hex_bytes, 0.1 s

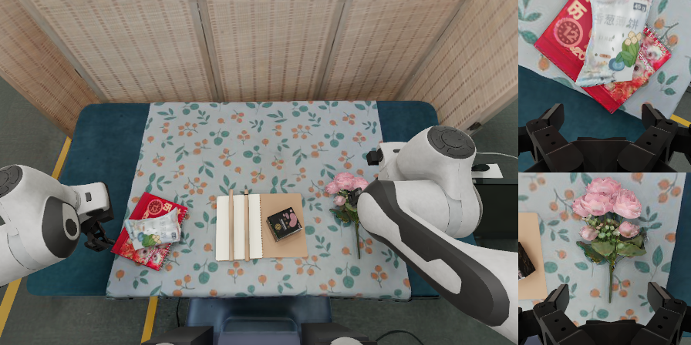R 291 691 215, -1 100 0, 100 1 5, 85. L -424 726 161, 0 100 0, 39 0 -92, 85. Camera 878, -1 91 41, 100 1 0

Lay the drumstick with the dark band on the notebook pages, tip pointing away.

800800800800800800000800800800800800800009
